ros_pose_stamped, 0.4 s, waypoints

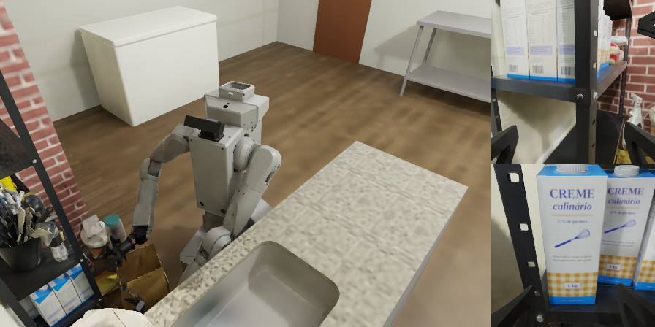R 536 -365 100, 97 -26 0, -26 -97 0, 69. L 638 -197 -8, 14 -97 21, -99 -15 -1, 89. Base. Camera 1120 633 1402, -72 -33 -61, -42 91 0
right_pose: {position: {x: 0.5359, y: -0.3648, z: 0.0995}, orientation: {x: 0.701, y: -0.092, z: 0.701, w: 0.094}}
right_gripper: {position: 0.0693}
left_pose: {position: {x: 0.6377, y: -0.1971, z: -0.0082}, orientation: {x: 0.475, y: -0.413, z: 0.591, w: 0.504}}
left_gripper: {position: 0.0890}
base: {forward: 0.0000, left: 0.0000, turn_left: 0.000}

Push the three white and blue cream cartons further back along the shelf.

right_pose: {position: {x: 0.5565, y: -0.3719, z: 0.0807}, orientation: {x: 0.697, y: -0.090, z: 0.705, w: 0.100}}
right_gripper: {position: 0.0372}
left_pose: {position: {x: 0.6378, y: -0.1969, z: -0.0082}, orientation: {x: 0.478, y: -0.416, z: 0.589, w: 0.502}}
left_gripper: {position: 0.0891}
